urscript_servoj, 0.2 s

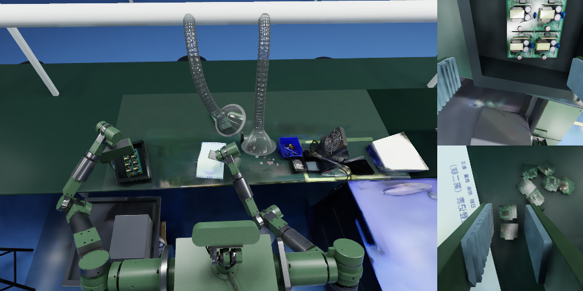R joints 143 -115 -103 -62 -26 99 40, 606 -67 29, 44 -20 -87, -38 -93 3, 25. L joints -142 -57 128 -93 -57 116 -55, 551 459 121, 0 0 -100, 30 -95 0, 86. Camera -141 33 1258, 57 -4 -82, -4 -100 1
servoj([2.5039, -2.0043, -1.8032, -1.0736, -0.4556, 1.7239, 0.7053]) # right
rq_move(180) # right
servoj([-2.4828, -0.9981, 2.2372, -1.6226, -0.9910, 2.0297, -0.9625]) # left
rq_move(0) # left

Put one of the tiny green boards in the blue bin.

servoj([2.5049, -2.0056, -1.8048, -1.0684, -0.4626, 1.7248, 0.7159]) # right
rq_move(182) # right
